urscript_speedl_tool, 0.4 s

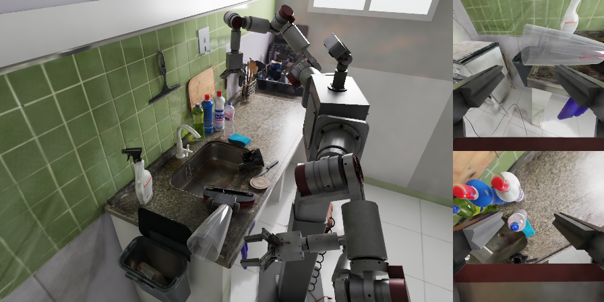R 35 614 1529, -4 100 5, 91 2 41, 82. L 51 812 595, -92 36 14, 16 3 99, 82. Camera 1040, 0 56 83, 100 0 0

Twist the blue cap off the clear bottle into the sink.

speedl(in_tool([-0.098, -0.098, 0.027, -0.02, -0.11, 0.11]), a=5) # right
rq_move(2) # right
speedl(in_tool([0.000, 0.000, 0.000, 0.00, 0.00, 0.00]), a=5) # left
rq_move(2) # left
